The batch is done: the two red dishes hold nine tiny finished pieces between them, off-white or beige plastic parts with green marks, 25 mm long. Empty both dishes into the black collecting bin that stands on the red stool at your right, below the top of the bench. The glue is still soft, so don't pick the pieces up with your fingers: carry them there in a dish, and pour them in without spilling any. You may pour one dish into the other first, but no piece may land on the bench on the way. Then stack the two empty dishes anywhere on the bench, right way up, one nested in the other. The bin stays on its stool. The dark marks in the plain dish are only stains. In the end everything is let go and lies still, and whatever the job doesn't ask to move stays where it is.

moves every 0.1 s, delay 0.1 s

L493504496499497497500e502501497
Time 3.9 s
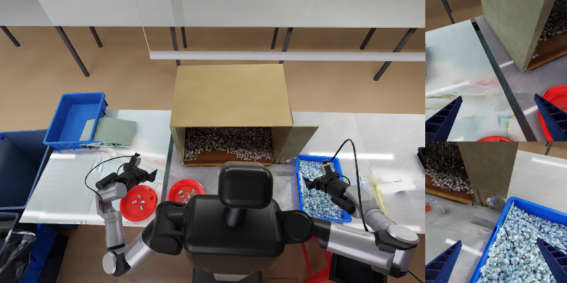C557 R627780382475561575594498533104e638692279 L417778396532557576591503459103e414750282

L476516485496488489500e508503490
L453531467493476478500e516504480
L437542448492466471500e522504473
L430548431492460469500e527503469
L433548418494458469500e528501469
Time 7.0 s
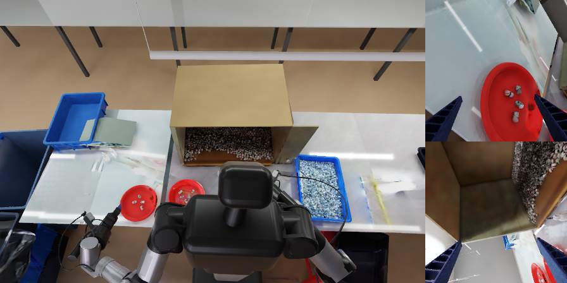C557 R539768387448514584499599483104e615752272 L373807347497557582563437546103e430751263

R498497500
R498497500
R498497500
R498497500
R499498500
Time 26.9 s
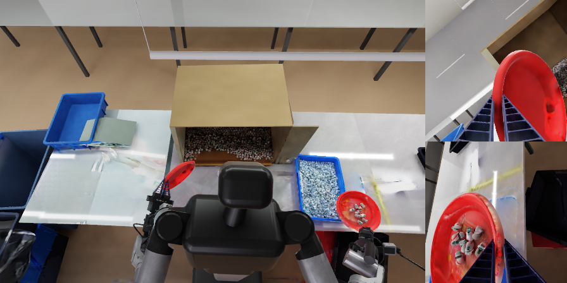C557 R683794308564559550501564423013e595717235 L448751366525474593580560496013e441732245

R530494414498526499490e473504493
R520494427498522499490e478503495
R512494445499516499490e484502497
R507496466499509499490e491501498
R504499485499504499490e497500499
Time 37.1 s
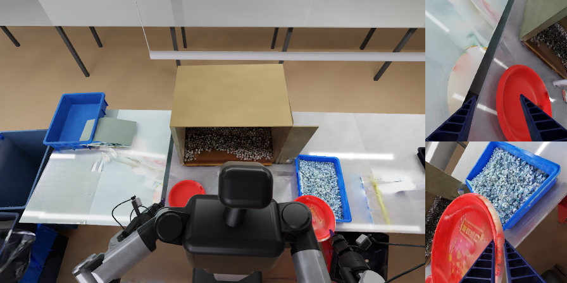C557 R629776313507558581560563450013e580694231 L430808359520557580576439524063e406713265

R469490514501494504490e490500499
R486495507501497501490e496500500
R495498503
R496499502
R496499502
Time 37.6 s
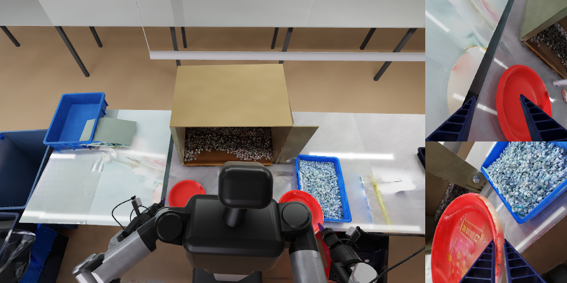C557 R619773318499557582560566455013e576694231 L430808359520557580576439524063e406713265

R496499502
R496499502
R498500502
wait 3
R498501501e500502500
R494506504501500503490e502507499
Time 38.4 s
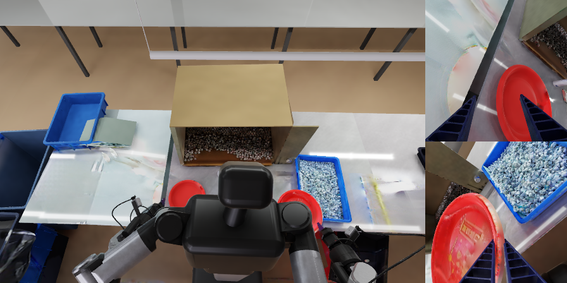C557 R618773318498557582561566456013e576695231 L430808359520557580576439524063e406713265

R488512508501499506490e506514499
R482519511501498508490e509521499
R476524514501497509490e510528500
R470528518501496511490e512534501
R463530523502494513490e515540504
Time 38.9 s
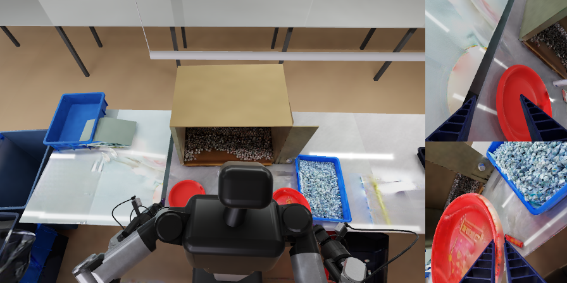C557 R609780323489555583555573459013e579702230 L430808359520557580576439524063e406713265

R455531527501492514490e517544508
R448530530500491514490e517547512
R441528533501489514490e517549517
R436525534500487513490e518551523
R431522534499484511490e517551529
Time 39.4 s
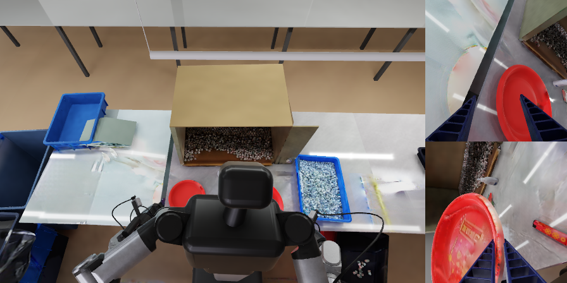C557 R581796341461546579540586470013e588728237 L430808359520557580576439524063e406713265

R427517532500482509490e516550535
R426514529500482506490e515547539
R426511526500481504490e514543544
R429508523501481501490e512540549
R433507519502481497490e510535552
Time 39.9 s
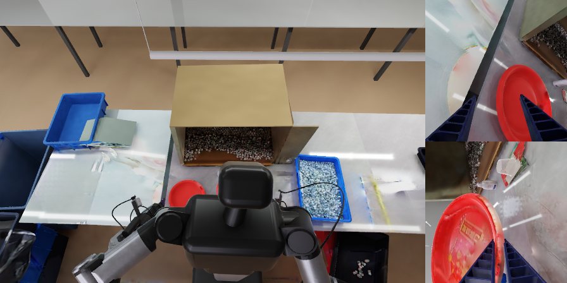C557 R547803357434541564538591481013e596750253 L430808359520557580576439524063e406713265

R437505515503481495490e509530555
R443504513504482493490e507524556
R451505512505484491490e505519556
R458505511507486490490e503513554
R464505511508487489490e501508552
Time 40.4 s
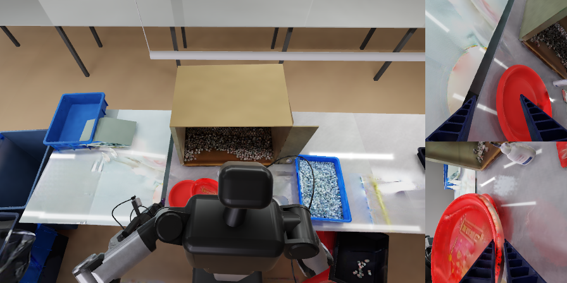C557 R514805367422547541553585503013e601765284 L430808359520557580576439524063e406713265

R470504512509489489490e500504549
R477503513509491489490e499501545
R482503512509493490490e499498540
R485502512509495491490e499496535
R489502511508496492490e498496529
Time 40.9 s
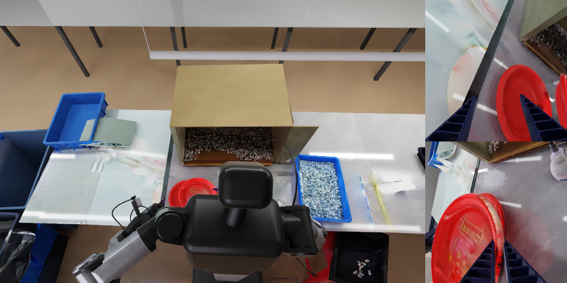C557 R501806374426556537566571526013e602767307 L430808359520557580576439524063e406713265

R492502510506496494490e498496523
R496503508504498495490e499496517
R499503506503500497490e500497509
R501503502e501499503
R502504501
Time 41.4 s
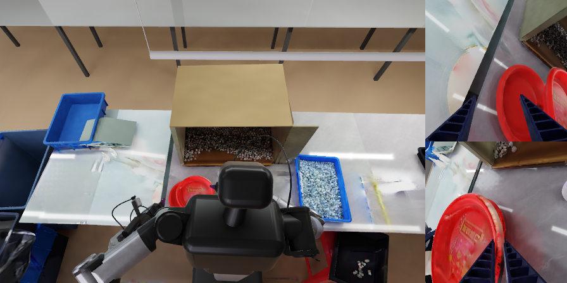C557 R497805378428558539570563535013e602765316 L430808359520557580576439524063e406713265

R502503501
R502503501
R502503501
R501503501
R501502501
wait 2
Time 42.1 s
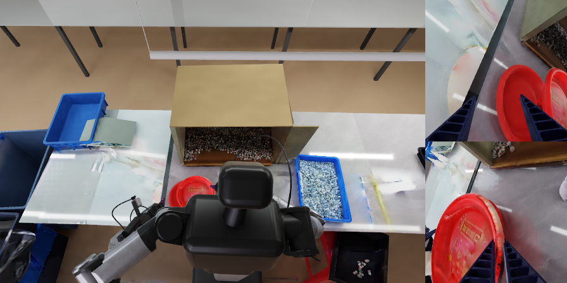C557 R498806378429558539570562535013e602765316 L430808359520557580576439524063e406713265

hold
R498502500
R495503500
R492505500500499499490
R490506501
R489507501501500499490e485507496
R489507500e484508494
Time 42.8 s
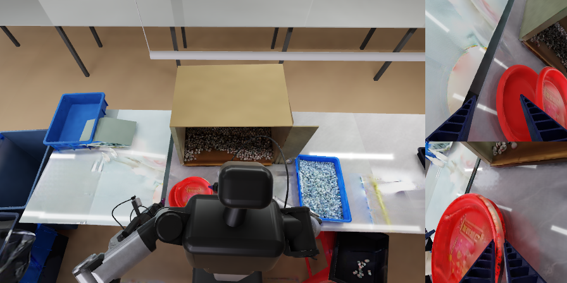C557 R494808378429559539571562535013e599766317 L430808359520557580576439524063e406713265

R490508500501500499490
R491508501
R489507499501500499490
R490507501
R491509500
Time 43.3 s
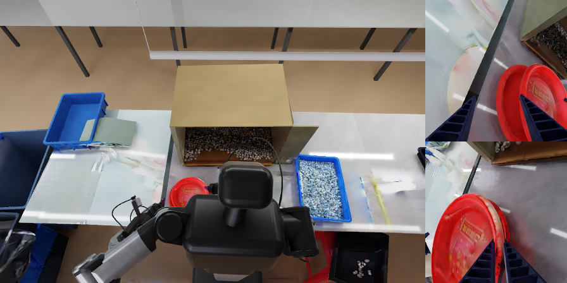C557 R489812379430559540572560536013e592769316 L430808359520557580576439524063e406713265

R492510500500500499490
R493511500
R493511500
R496510501
R497506500
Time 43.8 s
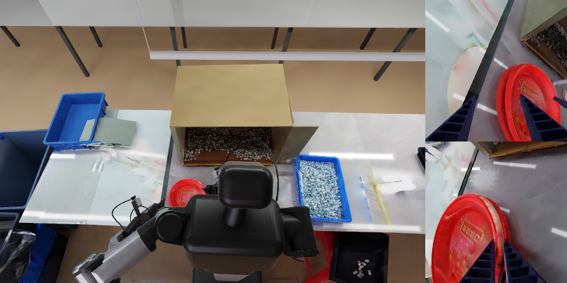C557 R485817379431560540572560535013e588770316 L430808359520557580576439524063e406713265

R498503500501499499514
R498500500501499500512
R500500500500500500509
hold
hold
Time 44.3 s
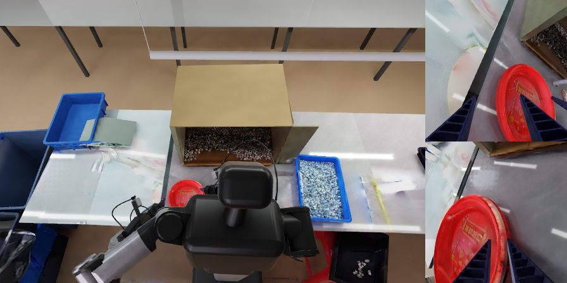C557 R484818379431560540572559536024e587770316 L430808359520557580576439524063e406713265

hold
R502498501
R503496502
R504491503
R504487503
R504486504
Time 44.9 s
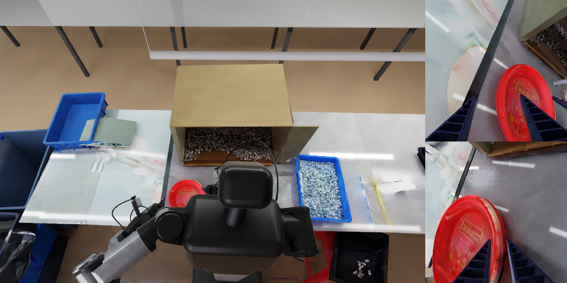C557 R487818380431561540573559535024e589770317 L430808359520557580576439524063e406713265

R504486504e508496507
R504486504
R504486503
R504486503501499501540
R505486504501499501540
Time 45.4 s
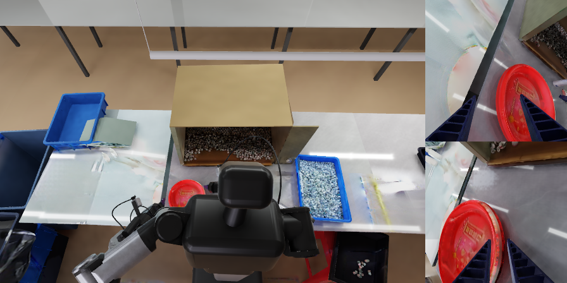C557 R490813382431561540573559535031e592768319 L430808359520557580576439524063e406713265

R505486504501500500526
R505486504501500500507
R504486504
R505486504
R504486503e503499499
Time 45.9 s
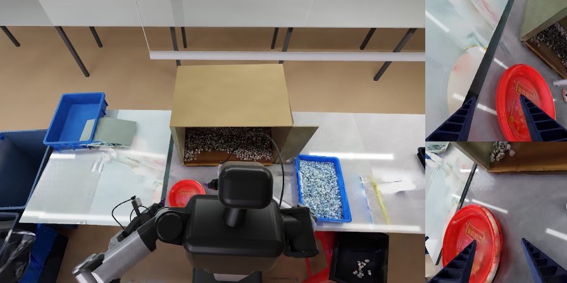C557 R494808383432561540573558535063e595767320 L430808359520557580576439524063e406713265

R504486503e502500499
R501491501
R500495500
R499497499
R498496499
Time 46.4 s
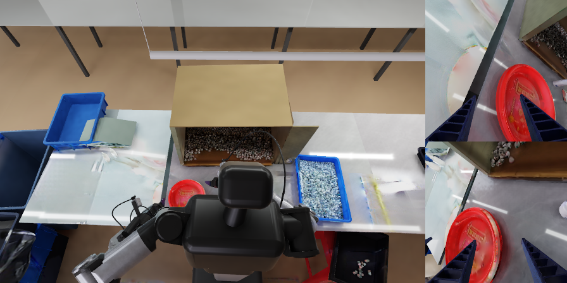C557 R495805385432561541573558535063e596766321 L430808359520557580576439524063e406713265

R498496499
R498496499
R499498499
hold
hold
hold
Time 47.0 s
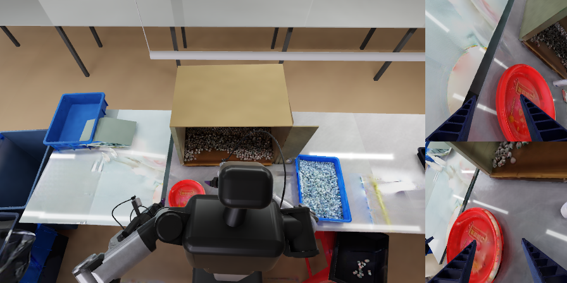C557 R495804384431560541573559536063e596766321 L430808359520557580576439524063e406713265

hold
hold
hold
hold
hold
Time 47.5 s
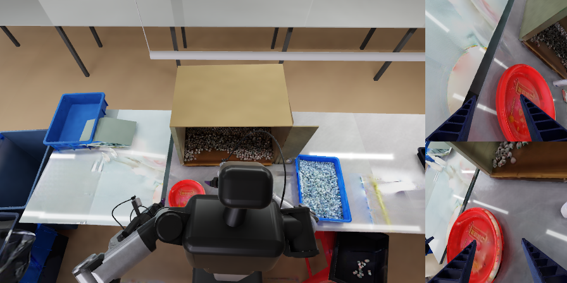C557 R495804384431560541573559536063e596766320 L430808359520557580576439524063e406713265

hold
hold
hold
hold
hold
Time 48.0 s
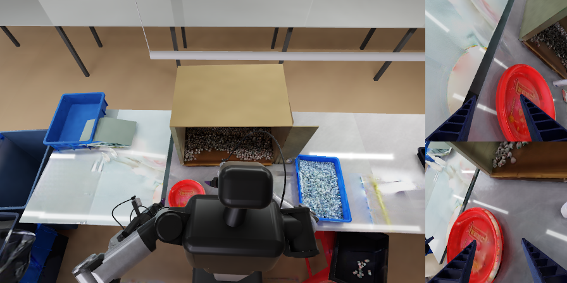C557 R495804384431560541573559536063e596766320 L430808359520557580576439524063e406713265

done
